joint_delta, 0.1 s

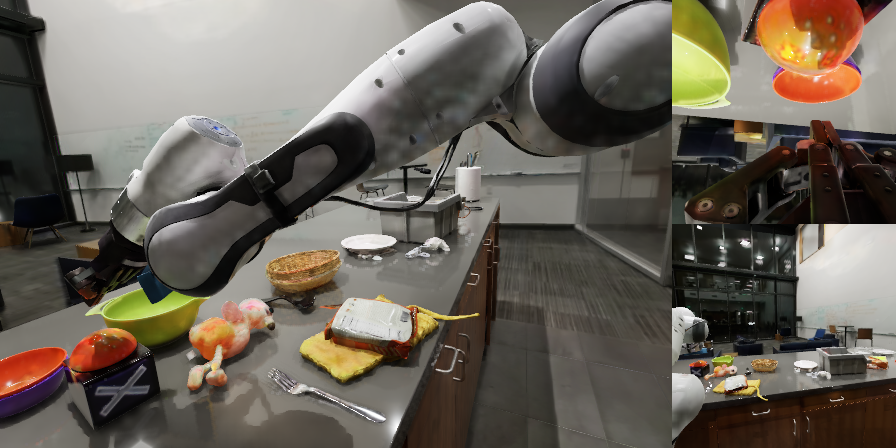R joints 47 52 6 -68 -12 168 7, 578 730 184, 46 58 -67, -78 62 0, 0. Camera -17 562 377, 90 -37 -21, -39 -92 -6

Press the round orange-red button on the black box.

R497522507536504471492501
